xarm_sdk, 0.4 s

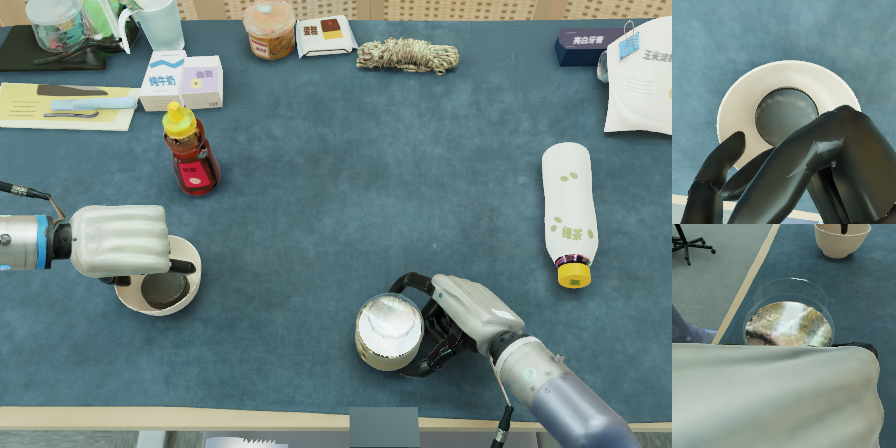R 258 -32 39, -17 85 -50, 98 19 0, 89, tips -17 74 138, -23 150 142, -35 75 101, -46 77 80, -64 76 77. L 312 291 60, 0 0 -100, 24 -97 0, 64, tips 4 83 134, 17 138 147, 28 73 100, 37 82 77, 52 86 66. Camera 4 10 706, 52 7 -85, 7 -100 -4
right.set_servo_cartesian([258.2, -32.4, 39.4, 180.0, -60.0, 101.0])
right.set_gripper_position(758)
right.move_thumb(-17.1, 74.0, 137.9)
right.move_index(-22.5, 149.7, 142.2)
right.move_middle(-35.0, 74.9, 101.3)
right.move_ring(-46.1, 76.7, 80.3)
right.move_little(-64.0, 76.1, 77.4)
left.set_servo_cartesian([312.4, 291.3, 60.1, -179.9, 0.2, 13.6])
left.set_gripper_position(571)
left.move_thumb(4.5, 82.7, 133.6)
left.move_index(17.1, 138.1, 146.8)
left.move_middle(28.4, 72.8, 100.5)
left.move_ring(37.2, 82.0, 77.0)
left.move_little(52.1, 85.8, 66.3)

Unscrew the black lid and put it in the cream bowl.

right.set_servo_cartesian([258.7, -38.2, 43.2, 180.0, -60.0, 101.0])
right.set_gripper_position(817)
left.set_servo_cartesian([312.3, 290.5, 69.8, -180.2, 0.2, 13.6])
left.set_gripper_position(628)
left.move_thumb(4.4, 82.8, 133.5)
